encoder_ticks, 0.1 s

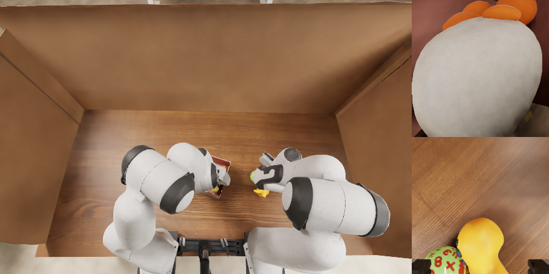R joints -13 4 1 -166 -2 170 83, 333 -313 115, 0 0 -100, -74 -68 0, 78. L joints -23 23 -17 -148 -49 164 72, 301 -6 57, -21 -23 -95, -27 -92 29, 52. Camera 25 13 1223, 42 2 -91, 2 -100 -1
1901,2097,2061,158,2026,3985,2991,78,1789,2308,1856,358,1495,3918,2867,52

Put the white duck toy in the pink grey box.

1901,2097,2061,158,2026,3985,2991,78,1791,2311,1856,361,1494,3919,2871,12
